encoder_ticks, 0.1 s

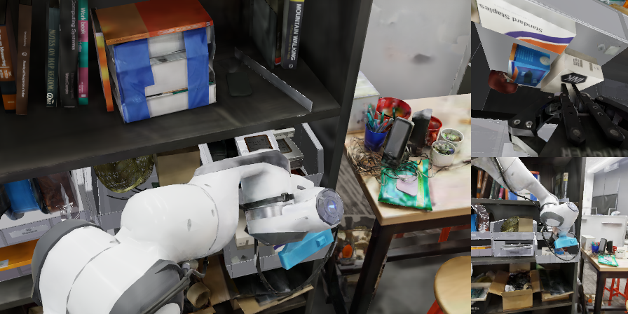R joints 29 3 -43 -125 56 127 -110, 592 -17 87, 34 55 -76, -86 51 -2, 12. Camera -135 -309 1013, 67 33 -67, 44 -90 0
2381,2083,1554,626,2685,3493,796,12

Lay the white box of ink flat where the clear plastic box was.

2397,1982,1566,523,2732,3617,837,52
